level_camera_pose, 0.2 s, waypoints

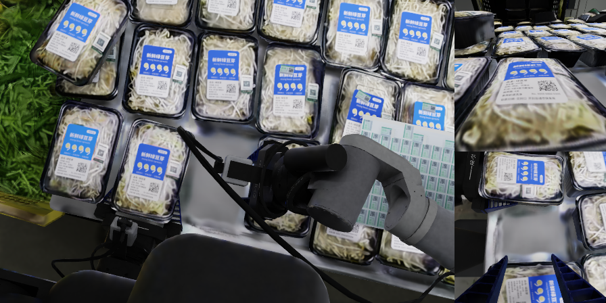R 30 999 124, -52 84 11, 19 -1 98, 66. L -147 1081 126, 26 17 95, 96 0 -26, 99. Camera 1122, 0 98 17, 100 0 0
R507750281448584511519499598066 L463770281526517595596500474099

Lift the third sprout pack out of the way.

R508750281449585510519499598066 L465760280527515595596499472093
